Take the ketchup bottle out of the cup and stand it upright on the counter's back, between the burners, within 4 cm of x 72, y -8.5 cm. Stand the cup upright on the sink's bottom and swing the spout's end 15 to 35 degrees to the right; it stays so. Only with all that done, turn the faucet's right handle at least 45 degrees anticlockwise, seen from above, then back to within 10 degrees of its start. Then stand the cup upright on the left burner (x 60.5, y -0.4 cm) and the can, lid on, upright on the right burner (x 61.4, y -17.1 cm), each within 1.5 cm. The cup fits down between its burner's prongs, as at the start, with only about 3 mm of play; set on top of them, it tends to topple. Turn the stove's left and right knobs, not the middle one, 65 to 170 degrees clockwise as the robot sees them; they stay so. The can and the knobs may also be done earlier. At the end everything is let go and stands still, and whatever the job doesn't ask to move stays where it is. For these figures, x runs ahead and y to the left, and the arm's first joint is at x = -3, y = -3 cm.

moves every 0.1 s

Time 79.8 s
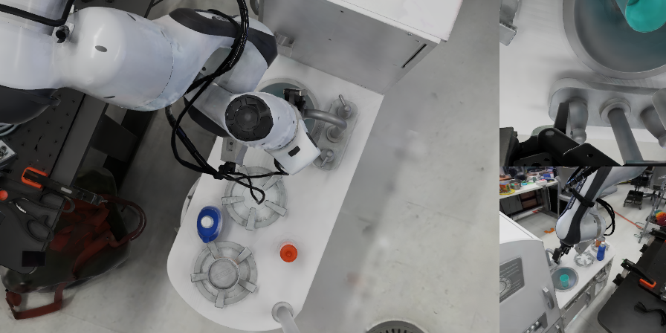C585 R524804297530595510512486598087e434658302

R463484501492485498500
R468480488488480499500
R476477476486476499500
R480476468484475499500
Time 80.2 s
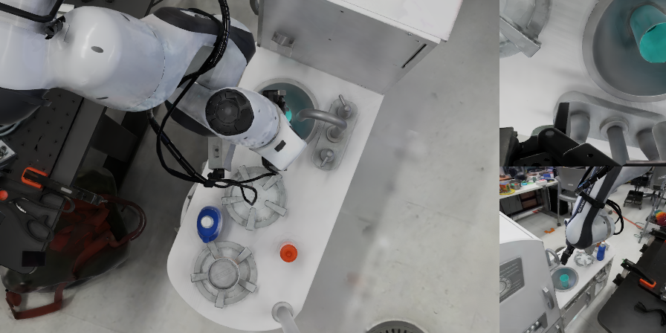C585 R517803294529596505496496600087e433654301

R485477467483474499500
R488479469483474499500
R494480473482473499500
R499481477482473499500
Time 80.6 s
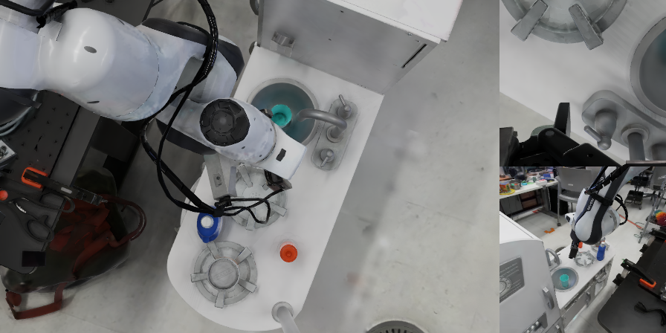C585 R515800282529596497473512596087e432651301

R505481480482473499500
R509482483483474499500
R509485489487480498500
R511486491489482498500
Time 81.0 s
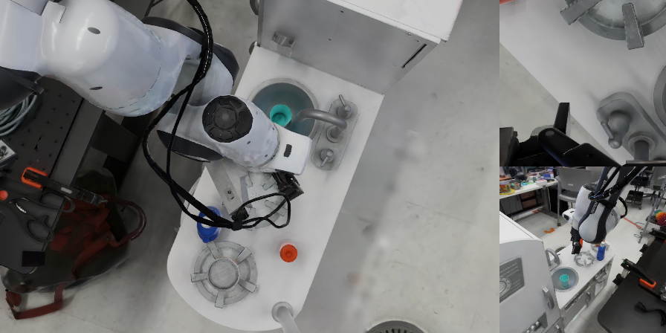C585 R517797277529595489455524586087e433650304

R511488492490483498500
R511489492491484498500
R511490493492486498500
R509493495493488498500
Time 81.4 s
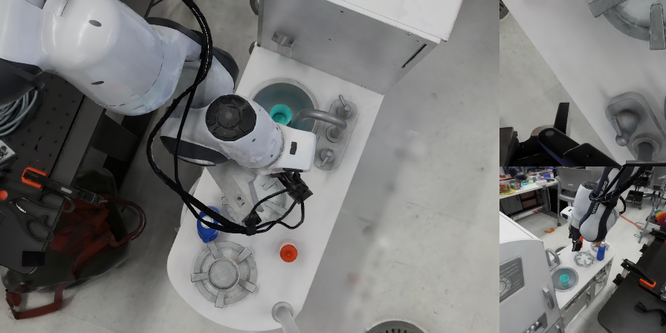C585 R519795274531594485446530578087e433650306

R509494496494488498500
R509495497494488498500
R510495496493488498500
R509496496494489498500
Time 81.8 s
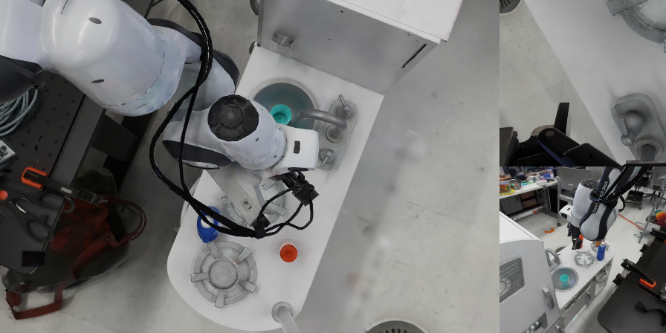C585 R521793272532593483440533573087e433650306

R507498499495491498500
R506499501497493498500
R504500502497494498500
R504499502498495498500
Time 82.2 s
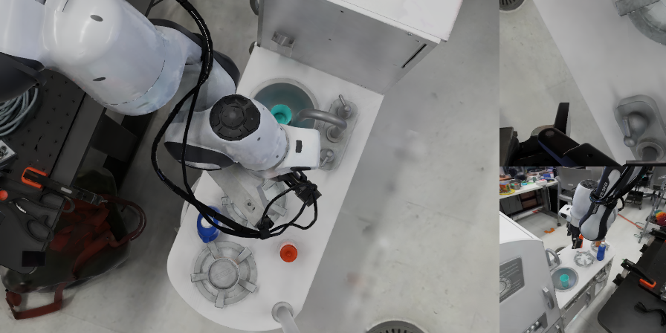C585 R522793271532593482438535571087e434651307

R504499502498495498500
R504499503498495497500
R503499502498496498500
R501500501499497498500
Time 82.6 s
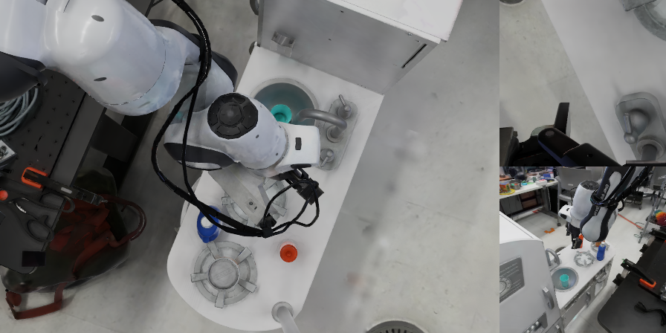C585 R523793272534592482436537568087e434651307

hold
hold
hold
hold
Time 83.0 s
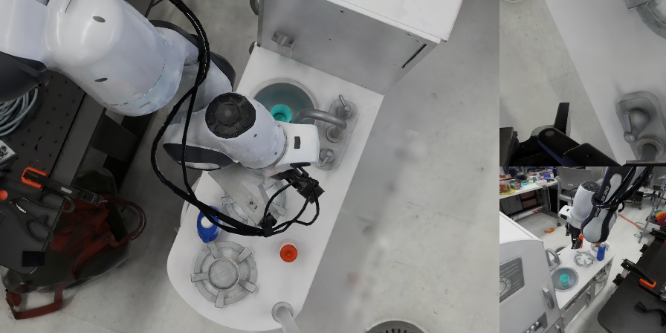C585 R523793272535592482436538567087e434652307

hold
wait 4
R507508506500495501487
R516518511500490501487
R525528517501485500471
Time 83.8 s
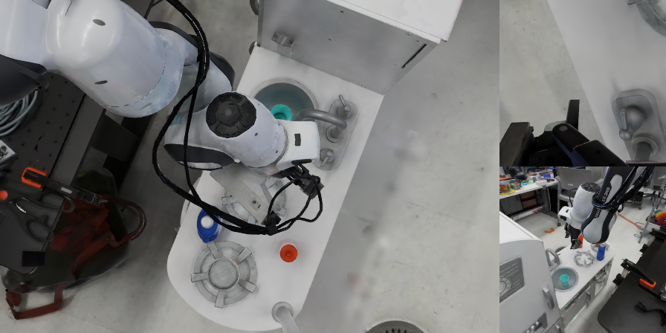C585 R524794274536592484432538562073e434654306

R532536518501483500480
R532537513501484501481
R532539509500486501482
R532539507500488501491
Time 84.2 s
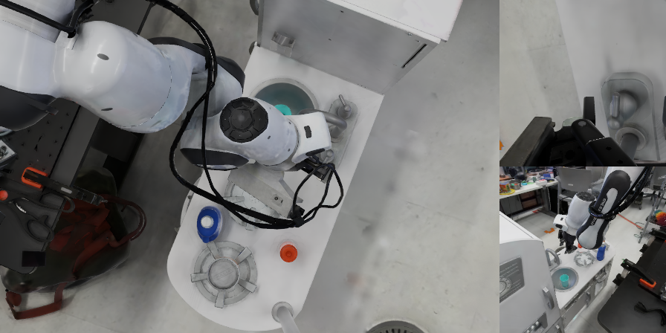C585 R531803279538592491422537550049e433664301

R526531504500492500492
R523532501500496500500
R519531499
R515527499
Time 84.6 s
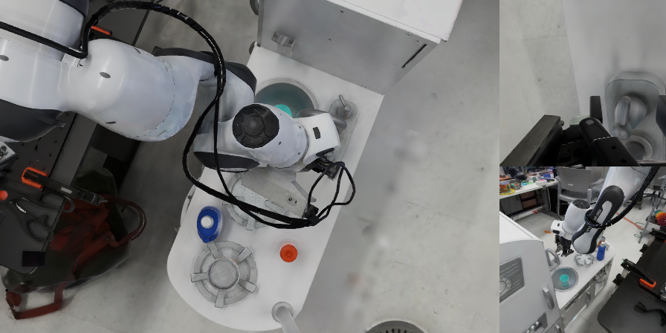C585 R536810280539592492420538546044e432675300

R512520499500499501490
R509513499500500501490
R507509499501500501484
R505506500501500502492
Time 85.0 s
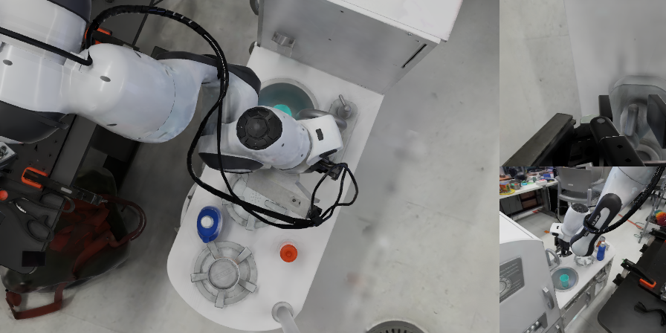C585 R538813280540591492420539545028e432680300

R503506501499495503482
R503506501496490503489
R504505500493483503491
R506505499492479503500
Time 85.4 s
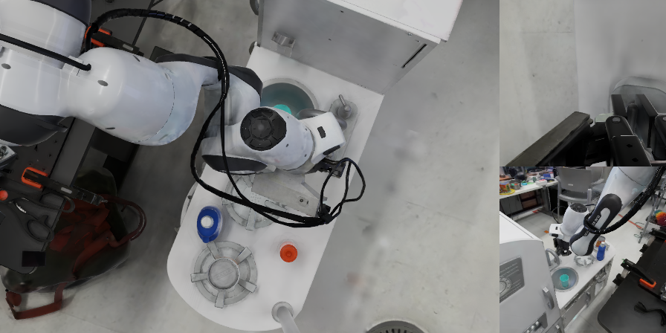C585 R539814280539592493414539533013e431682299

R507504499491477503500
R508504498490476503500
R508504499490476503500
R509504500490475503500
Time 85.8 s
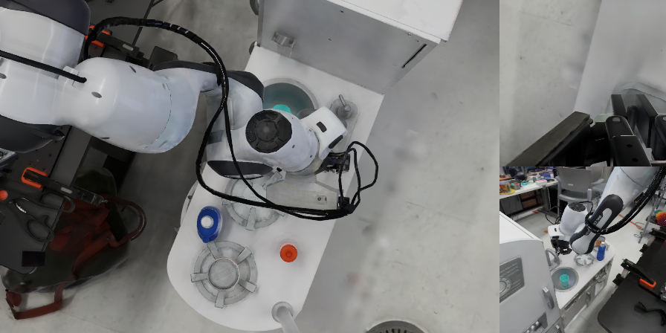C585 R541814279539592493408539506013e430684298

R509504501490475503500
R509504501490475502500
R508505502490476502500
R508505503489476502500
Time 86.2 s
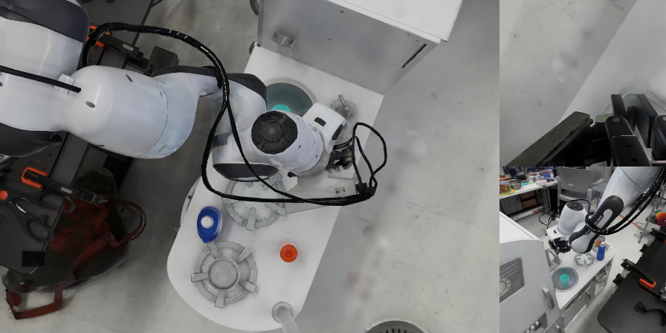C585 R543813279539592493410537478013e429687297

R507505504489475503500
R507505505489475503500
R506505504491479503500
R505505504493482502500
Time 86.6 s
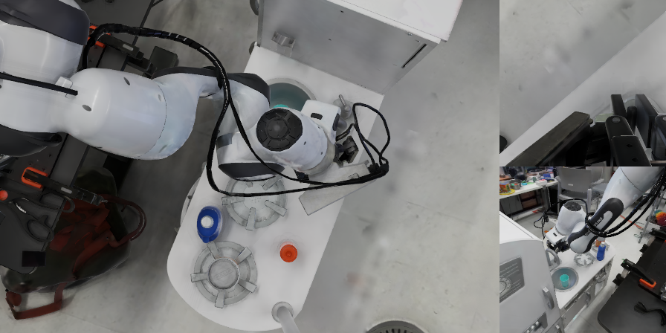C585 R545813280539592493418531452013e428689297

R503505503495489502500
R502505503498494502500e500508507
R501505503499498502500
R500505504
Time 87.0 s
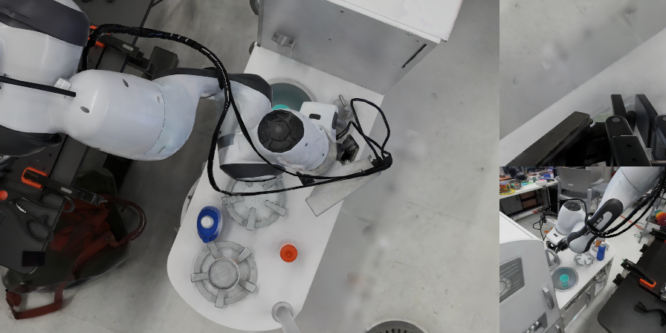C585 R546813279540592493422529445013e428691297

R500505505
R499505506
R500504505
R500503504
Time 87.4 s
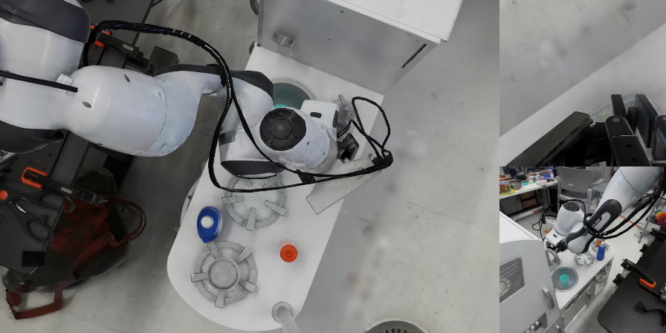C585 R545814280538592493421528445013e428691299

hold
hold
R500500498
R500500498
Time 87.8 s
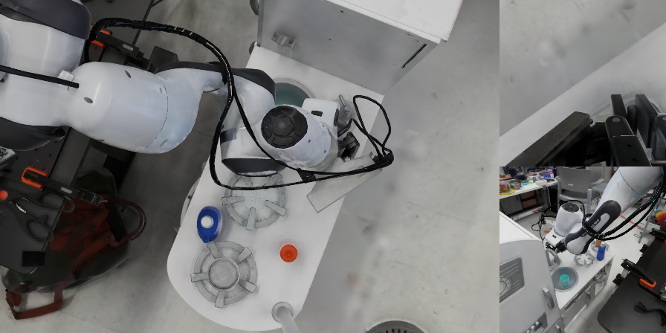C585 R546815281538592493421528446013e428692299

hold
hold
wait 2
R499500499502504499500
R498500499504509499500
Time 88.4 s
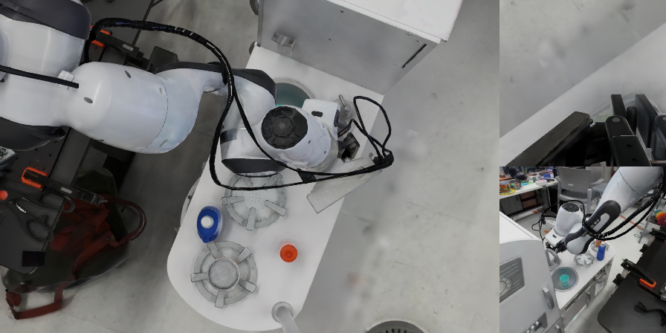C585 R546815280538592493420528447013e428692299

R496499498507516498500
R495499497509521498500
R494499498510524497500
R493498500510525497500
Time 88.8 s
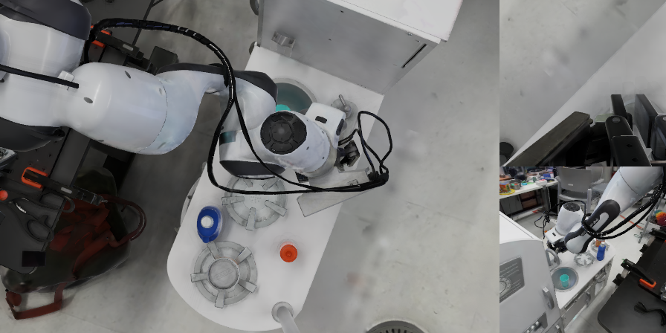C585 R545815279538592493412533465013e428692299

R492497502510525497500
R491496503510525497500
R490495503511525497500
R489493502511525498500
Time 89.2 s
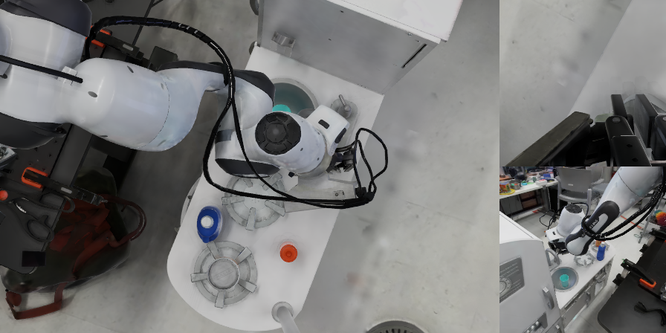C585 R543817279538592493408538491014e428691300

R489493502511526498500
R488492503511526498500
R488492504510526498500
R488492505510526498500
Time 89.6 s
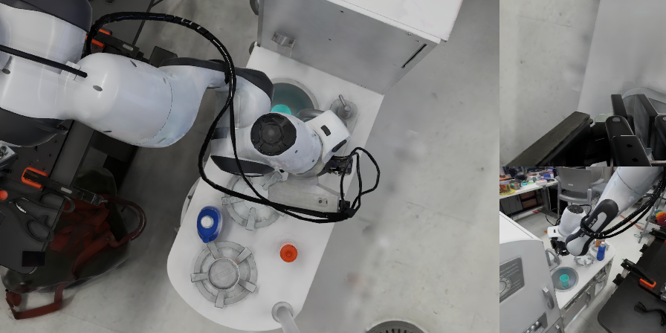C585 R542817279538592493410539518014e429689301

R488492505510525498500
R488492505511525498500
R488492504509522498500
R489492504508519499500e508477506
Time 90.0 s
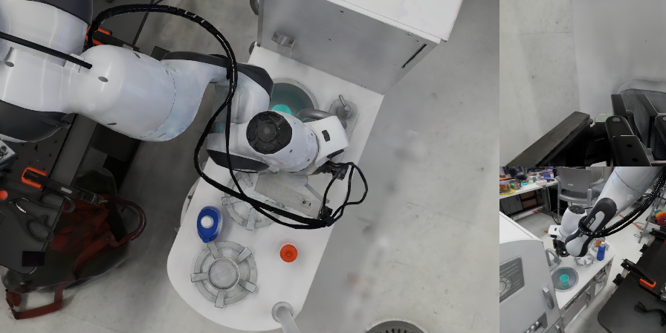C585 R540817279538592494417537542014e431687302

R490492503505513499500
R492492503503508499500
R493492502501505500500
R493492500500503500500
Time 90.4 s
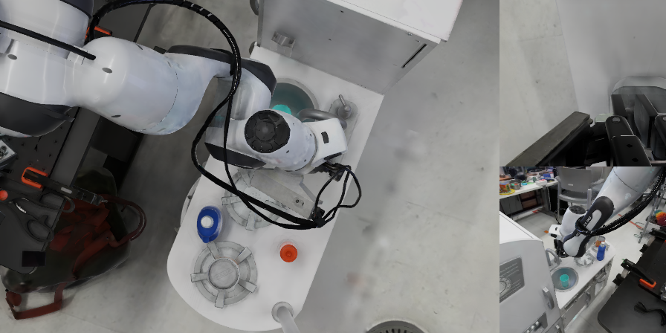C585 R539817280538592494420536549014e431685303

R494492500
R494492500
R493495502
R492499503
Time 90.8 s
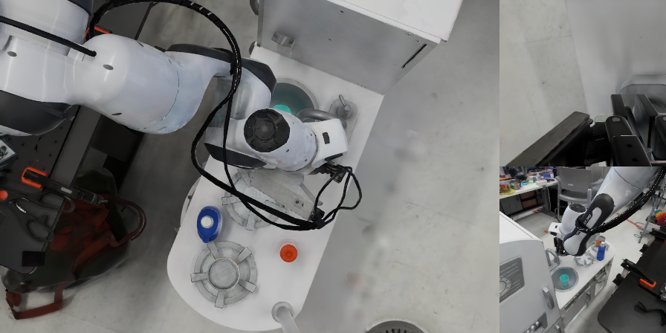C585 R540814279539592493422537550014e432683303

R492502504
R492504504
R494506503
R496506503
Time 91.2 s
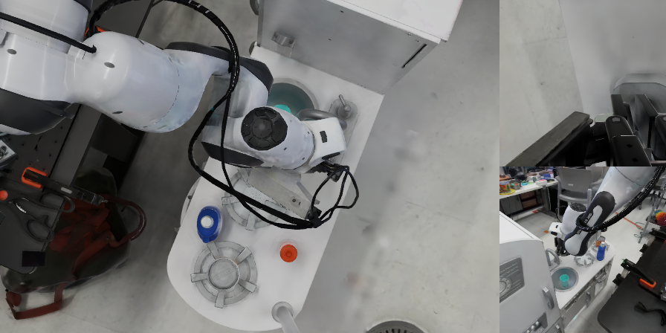C585 R538814280538592493422537551014e433680303

R498505502
R500503501
R501502500
R502501499
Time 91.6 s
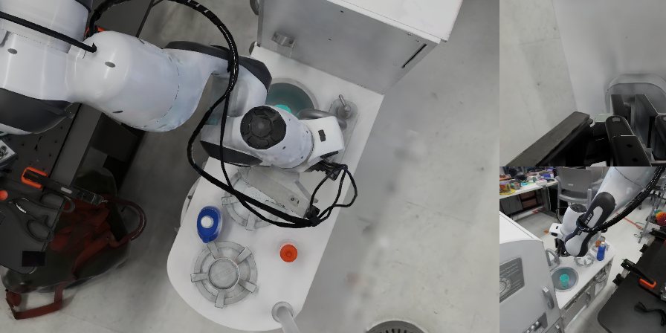C585 R537814281538592493422536550014e433681303

R502501499
R502501499
R502501499
R502501499
R502501499
R502501499
R502501499
R502501499500500499516
R501501499500500500516
R493487501501502500520
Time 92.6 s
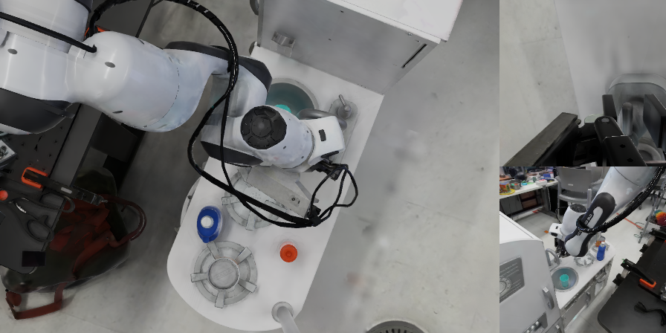C585 R538814280538592493422536550028e433680303

R485472503502503500511
R475468506505510500509
R465467509508516502500
R459474511511521503500
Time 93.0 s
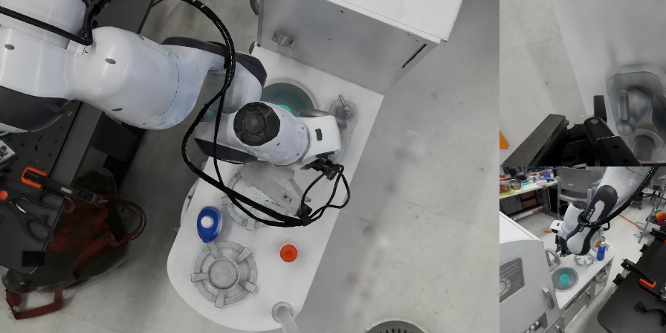C585 R535809281539592493428535559039e433674303

R456480511513523504500
R456484513513524504500
R457487515513525503500
R460488517514525503500
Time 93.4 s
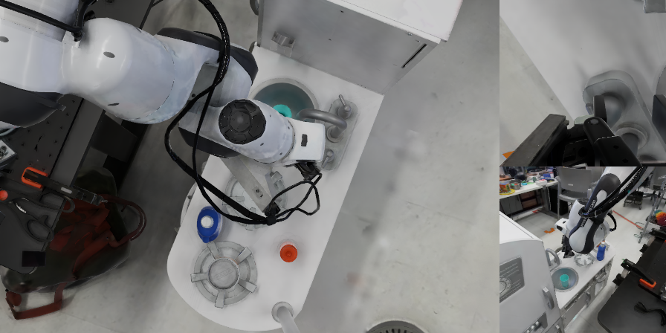C585 R526808283535593495443526578039e434666303

R462490519514525502500
R466491521514525502508
R469493522514525502508
R472496524513525502514
